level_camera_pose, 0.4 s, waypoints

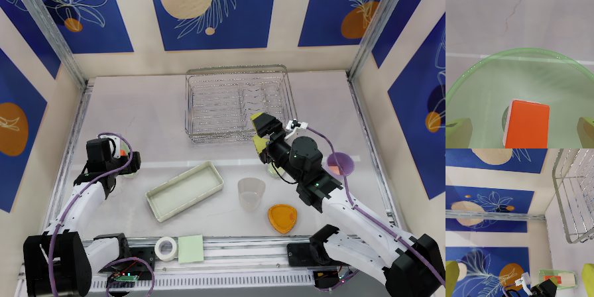R 78 691 465, -59 11 80, 13 99 -3, 93. L -356 865 470, -6 72 70, 100 -1 9, 78. Camera 968, -2 86 50, 100 2 0
R519673366441511580513599497093 L411716367494572570600499509078

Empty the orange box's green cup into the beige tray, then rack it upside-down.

R513671367445481581468595501093 L419702371506568573598484507038
